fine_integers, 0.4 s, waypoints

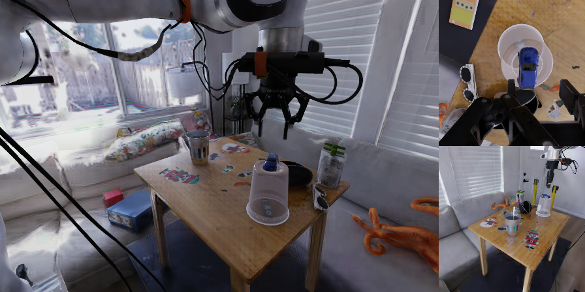R 551 -207 228, 0 0 -100, -41 91 1, 54. Camera 126 -458 399, 65 66 -39, 71 -71 -2
55098,-20663,22820,6509,-30710,-73,5362

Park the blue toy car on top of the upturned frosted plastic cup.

55042,-20642,22968,6543,-30714,-15,5403
